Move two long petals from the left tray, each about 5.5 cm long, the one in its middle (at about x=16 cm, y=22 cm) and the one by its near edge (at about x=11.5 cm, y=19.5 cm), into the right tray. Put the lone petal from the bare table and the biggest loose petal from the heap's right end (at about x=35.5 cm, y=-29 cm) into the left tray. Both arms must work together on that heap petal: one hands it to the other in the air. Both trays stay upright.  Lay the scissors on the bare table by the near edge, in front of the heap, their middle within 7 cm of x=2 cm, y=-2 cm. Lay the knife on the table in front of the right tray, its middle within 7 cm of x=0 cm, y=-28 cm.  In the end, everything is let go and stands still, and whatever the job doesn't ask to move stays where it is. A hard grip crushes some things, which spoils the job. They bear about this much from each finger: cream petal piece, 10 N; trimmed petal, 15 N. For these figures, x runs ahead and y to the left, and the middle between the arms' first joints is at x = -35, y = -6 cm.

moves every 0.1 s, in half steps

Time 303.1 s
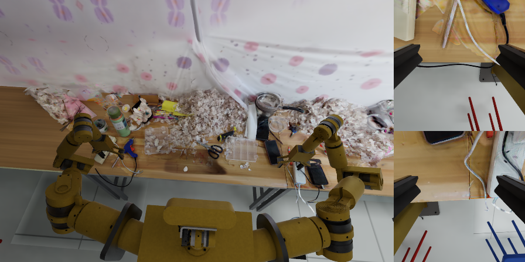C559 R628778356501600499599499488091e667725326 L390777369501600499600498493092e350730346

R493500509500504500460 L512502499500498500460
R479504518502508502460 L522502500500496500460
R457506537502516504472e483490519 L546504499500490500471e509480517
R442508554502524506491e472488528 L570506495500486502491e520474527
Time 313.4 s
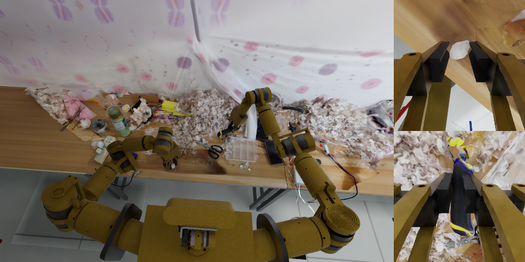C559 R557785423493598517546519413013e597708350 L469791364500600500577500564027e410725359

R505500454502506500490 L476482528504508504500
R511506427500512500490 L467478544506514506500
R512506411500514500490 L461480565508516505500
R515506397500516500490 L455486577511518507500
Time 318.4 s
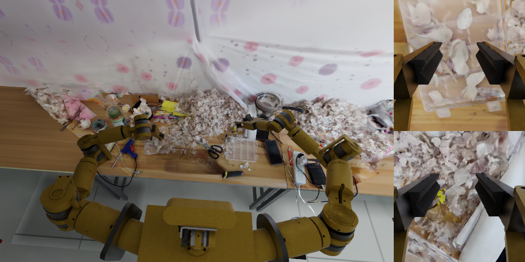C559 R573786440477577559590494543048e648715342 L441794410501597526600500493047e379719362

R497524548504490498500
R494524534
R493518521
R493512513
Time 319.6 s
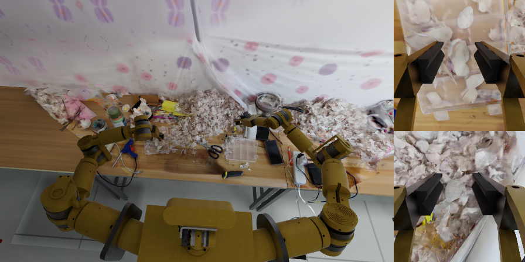C559 R571793448475577559588493547040e642718343 L441797410501597526600500495041e379720362

R494522498 L500518498
R498518498 L498512498
R498512498 L498506500500500500495
R500506498 L500502500500500500495
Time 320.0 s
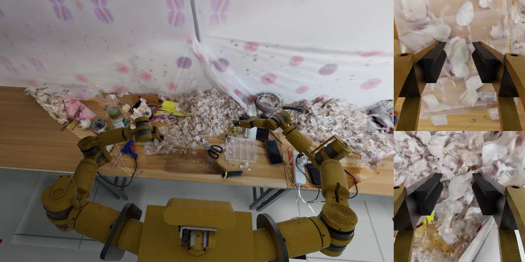C559 R570796447474577558588494547040e642719343 L442799409502597526600500494036e379721361

R498502498500500500491 L500500500500500500495
R496500496500500500491 L500500500500500500495
R496500494500500500494 L500500500500500500495
R496500496 L500500500500500500495
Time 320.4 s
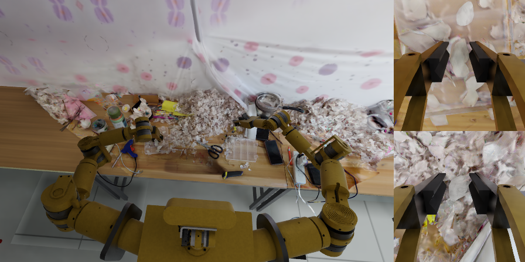C559 R570796447474577559588494547031e642720343 L442799409502597526600500494027e379721361

R492500495 L500500500500500500495
R489500493 L500500500500500500495
R487502491
R489502491
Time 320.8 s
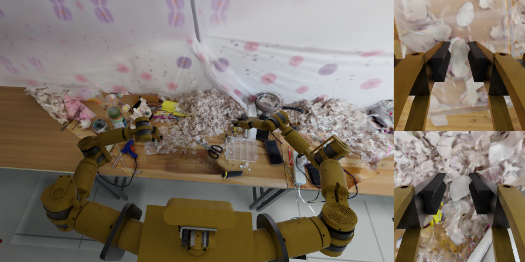C559 R568796446474577559588494547031e641720343 L441799410502597526600500494024e379721361

R491502493
R494500494
R500496498502496498510 L500494500500500500495
R504494502504492496510 L500490500500500500495
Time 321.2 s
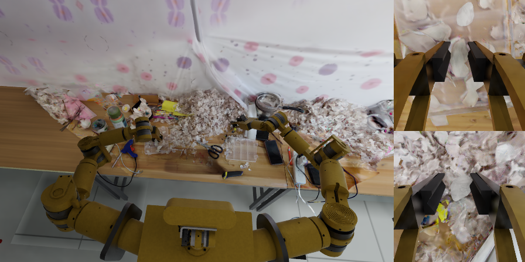C559 R566796445474577559587492549037e641720343 L441799410501597526600500494023e379721362

R504496502502496498507 L502478502502500500495
L500466502502500500508
L502462502
L502462502
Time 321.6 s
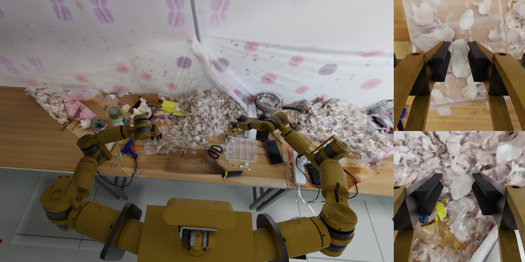C559 R566796445474577558586492550040e641720343 L441792410501597526600501495023e379719363

L502474502
L502484504
L500492502
L500496500
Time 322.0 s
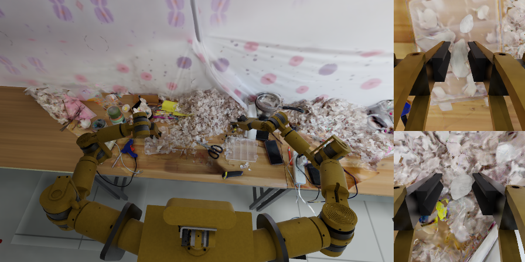C559 R566796445474577558586492550040e641720343 L440789410501596526600500495023e379717363

hold
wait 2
R502502502 L508492495
R504502504 L515486491
R504506506 L537472479
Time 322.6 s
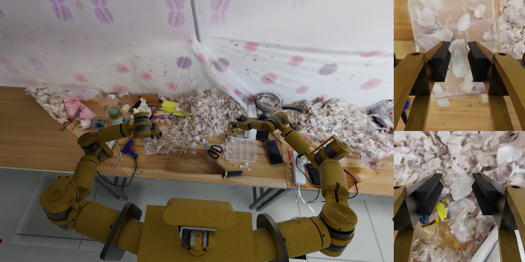C559 R566796445473577558586492550040e641720343 L442788409501596526600501495023e381716364

R504508506 L554460468
R502506502 L577458458506510496500
R500506500 L593460451510516493500
R500502500500500498495 L602474447513522491500
